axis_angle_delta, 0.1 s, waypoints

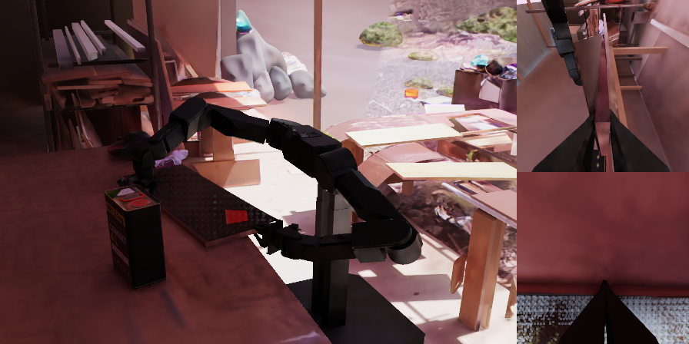R 668 -171 19, -5 -1 -100, 25 -97 0, 0. L 395 185 9, 42 -91 0, 0 0 -100, 18. Base. Camera 1009 1717 808, -35 -87 -34, -93 38 0

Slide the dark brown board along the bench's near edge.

right position: -0.6 -0.5 0.1; rotation: 0.17 -0.23 0.96 3.9
left position: 0.4 0.2 -0.2; rotation: 0.01 -0.01 1.00 1.3; gripper: 0.0
base: 0.0 0.0 0.0
